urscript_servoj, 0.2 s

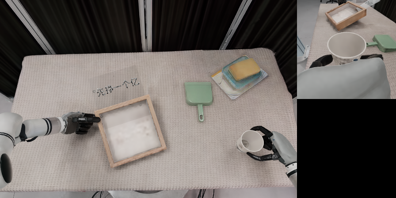R joints 18 -76 -6 -67 -92 68 45, 360 -342 110, 17 87 -46, 98 -18 3, 62, tips 7 84 131, 0 137 147, -7 86 89, -22 89 75, -39 89 66. L joints -69 -89 40 -41 115 48 -182, 459 203 74, 4 -100 -9, 29 9 -95, 43, tips -30 91 124, -21 128 146, -5 80 81, 14 85 86, 29 89 67. Camera 212 4 871, 39 1 -92, 0 -100 -1
servoj([0.3064, -1.3215, -0.1044, -1.1777, -1.5992, 1.1908, 0.7909]) # right
rq_move(105) # right
set_thumb([0.007, 0.084, 0.131]) # right
set_index([0.000, 0.137, 0.147]) # right
set_middle([-0.007, 0.086, 0.089]) # right
set_ring([-0.022, 0.089, 0.075]) # right
set_little([-0.039, 0.089, 0.066]) # right
servoj([-1.2030, -1.5457, 0.7024, -0.7165, 2.0145, 0.8347, -3.1833]) # left
rq_move(150) # left
set_thumb([-0.030, 0.091, 0.124]) # left
set_index([-0.021, 0.128, 0.146]) # left
set_middle([-0.005, 0.080, 0.081]) # left
set_ring([0.014, 0.085, 0.086]) # left
set_little([0.029, 0.089, 0.067]) # left

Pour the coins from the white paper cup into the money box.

servoj([0.4432, -1.2696, -0.1100, -1.2127, -1.6950, 1.1818, 0.7301]) # right
rq_move(112) # right
rq_move(255) # left
set_index([-0.021, 0.127, 0.146]) # left
